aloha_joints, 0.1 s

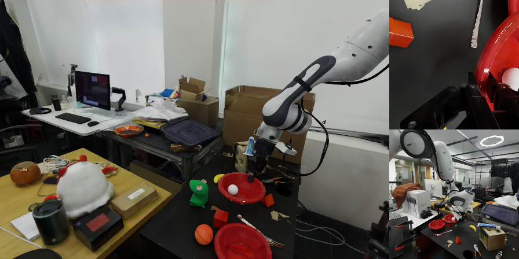R joints -34 49 26 -111 8 150 -26, 584 -14 143, -2 41 -91, -3 91 41, 17. Camera 252 594 610, 70 -61 -37, -65 -76 2
[-0.599, 0.860, 0.450, -1.930, 0.134, 2.614, -0.445, 0.19]

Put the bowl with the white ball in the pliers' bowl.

[-0.547, 0.798, 0.445, -2.072, 0.146, 2.740, -0.377, 0.00]
